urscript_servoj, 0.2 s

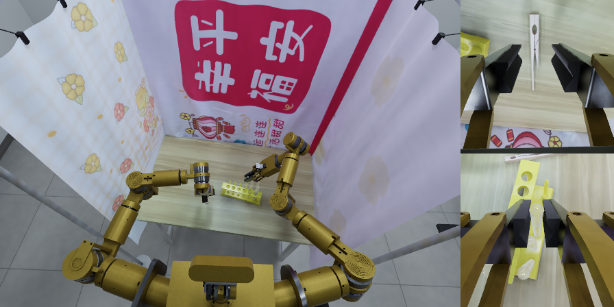R joints -21 113 147 -66 153 -110 84, 523 -109 173, 1 59 -81, 100 -4 -1, 13. L joints -4 89 0 -70 106 -93 -91, 452 116 104, 33 5 -94, -14 99 0, 33. Camera -109 -7 1358, 55 0 -83, 3 -100 2
servoj([-0.3650, 1.9769, 2.5634, -1.1447, 2.6782, -1.9187, 1.4665]) # right
rq_move(220) # right
servoj([-0.0640, 1.5458, 0.0079, -1.2219, 1.8534, -1.6251, -1.5899]) # left
rq_move(161) # left

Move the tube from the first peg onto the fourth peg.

servoj([-0.3873, 1.9866, 2.5676, -1.1663, 2.6823, -1.9090, 1.4503]) # right
rq_move(255) # right
rq_move(156) # left
